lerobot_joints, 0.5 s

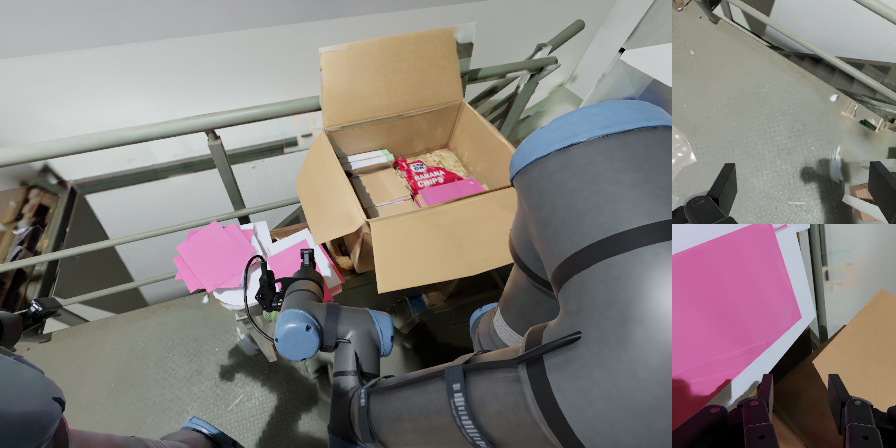R joints -21 -104 -139 -20 38 -11, 463 -52 160, 76 -21 -61, 60 -14 79, 40. L joints -41 -92 -135 -18 79 11, 458 542 191, 42 18 -89, 55 -83 9, 88. Camera 69 0 842, 58 -18 -80, -29 -96 0
{"right_j1.pos": -21.3, "right_j2.pos": -103.7, "right_j3.pos": -138.9, "right_j4.pos": -20.1, "right_j5.pos": 38.2, "right_j6.pos": -11.3, "right_grip.pos": 45, "left_j1.pos": -41.2, "left_j2.pos": -92.1, "left_j3.pos": -134.8, "left_j4.pos": -18.0, "left_j5.pos": 78.6, "left_j6.pos": 10.8, "left_grip.pos": 100}

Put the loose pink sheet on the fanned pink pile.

{"right_j1.pos": -9.5, "right_j2.pos": -116.5, "right_j3.pos": -151.0, "right_j4.pos": 8.1, "right_j5.pos": 36.9, "right_j6.pos": -14.8, "right_grip.pos": 46, "left_j1.pos": -41.2, "left_j2.pos": -92.1, "left_j3.pos": -134.8, "left_j4.pos": -18.0, "left_j5.pos": 78.6, "left_j6.pos": 10.8, "left_grip.pos": 100}
